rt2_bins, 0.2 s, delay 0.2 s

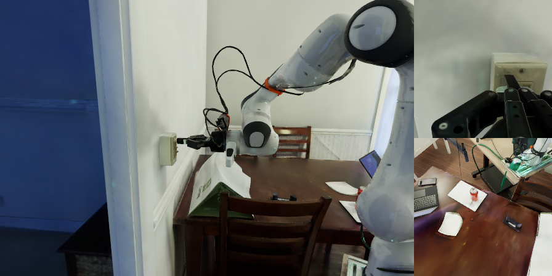R 56 654 403, -45 89 -1, 89 45 1, 0. Camera -563 112 611, 80 55 -23, 57 -82 2

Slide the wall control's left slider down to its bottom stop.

0 128 128 128 128 128 128 254
